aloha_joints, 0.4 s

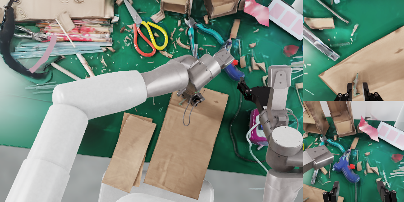R joints -8 13 1 -126 6 61 8, 462 -224 176, 79 14 -59, 17 -99 -1, 70. L joints -72 -5 102 -53 -130 64 45, 430 -50 22, 0 0 -100, -64 -77 0, 19. Camera 110 18 1125, 26 4 -97, 15 -99 0
[-1.257, -0.086, 1.783, -0.917, -2.268, 1.109, 0.794, 0.27, -0.144, 0.225, 0.023, -2.191, 0.107, 1.068, 0.141, 1.00]

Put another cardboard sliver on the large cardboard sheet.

[-1.309, 0.088, 1.772, -1.115, -2.296, 1.111, 0.820, 0.26, -0.144, 0.225, 0.023, -2.191, 0.107, 1.068, 0.141, 1.00]
